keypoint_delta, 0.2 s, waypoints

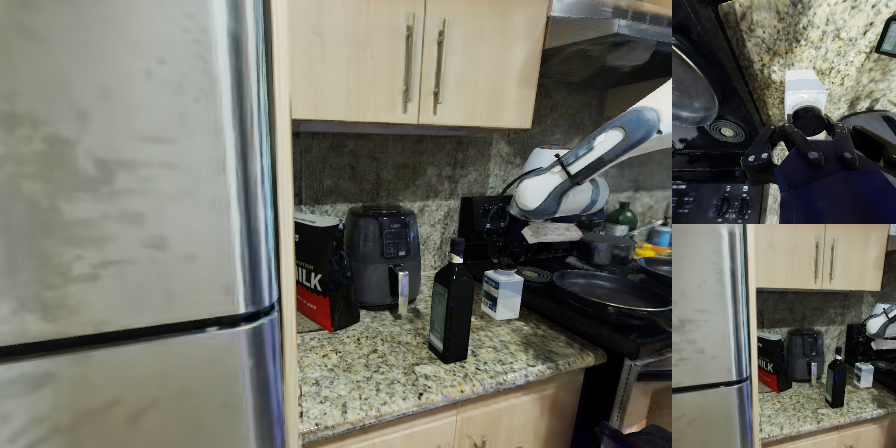R 491 299 790, -3 95 30, -99 1 -15, 56. Camera 439, 0 22 98, 100 0 0

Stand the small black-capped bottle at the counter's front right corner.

R534498473461501492540499507
